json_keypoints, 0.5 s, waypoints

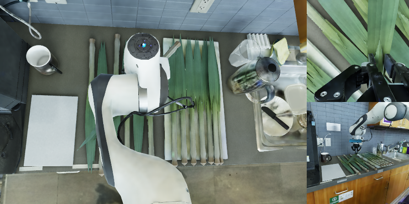R 674 61 231, -2 -4 -100, 76 65 -3, 22. Camera 489 141 998, 15 -16 -97, -16 -98 14
{"arm": {"points": [676.3, 64.8, 350.9, 658.4, 47.0, 231.7, 690.5, 74.2, 230.3]}}

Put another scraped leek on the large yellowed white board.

{"arm": {"points": [638.9, -6.9, 357.9, 629.0, -7.0, 237.9, 649.5, -6.8, 237.9]}}
